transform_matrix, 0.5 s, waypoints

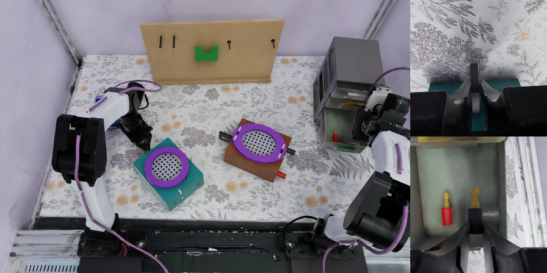R 324 -445 138, 67 -13 -73, -18 -98 1, 16. L 320 240 44, 3 2 -100, 67 -75 0, 10. Camera -173 12 972, 50 2 -87, 1 -100 -2
right matrix: 0.721 -0.184 0.668 0.324 -0.125 -0.983 -0.135 -0.445 0.681 0.013 -0.732 0.138; gripper: 0.016
left matrix: 0.746 0.666 0.029 0.320 0.665 -0.746 0.024 0.240 0.038 0.001 -0.999 0.044; gripper: 0.010

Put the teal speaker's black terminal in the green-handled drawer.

right matrix: 0.721 -0.155 0.676 0.333 -0.112 -0.988 -0.107 -0.447 0.684 0.002 -0.729 0.099; gripper: 0.002
left matrix: 0.745 0.664 0.055 0.328 0.663 -0.747 0.042 0.244 0.069 0.005 -0.998 0.045; gripper: 0.000
